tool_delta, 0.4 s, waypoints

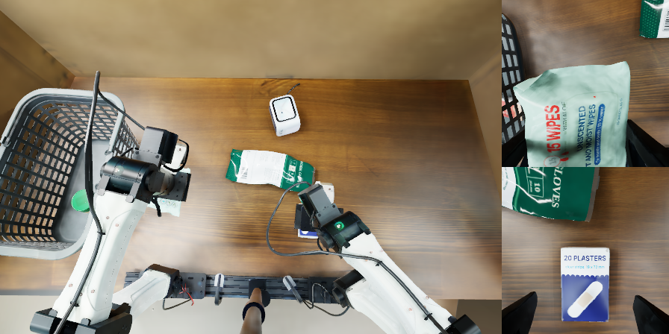R 177 804 146, 3 94 34, 100 0 -8, 89. L -215 664 200, -8 96 25, 97 13 -20, 67. Camera 898, -1 94 35, 100 1 0

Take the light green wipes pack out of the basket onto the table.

R500500500500500500501 L468617587492506494495
